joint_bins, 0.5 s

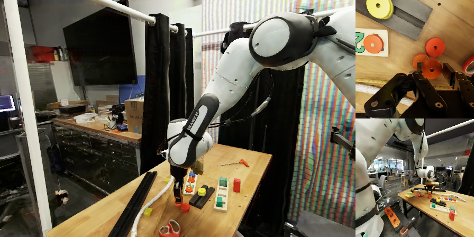R joints -2 36 6 -116 -9 154 -29, 600 45 61, 3 -1 -100, -63 78 -2, 35. Camera 108 480 561, 72 -65 -22, -68 -73 -5

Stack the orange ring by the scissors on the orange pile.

129 136 125 138 130 128 139 64
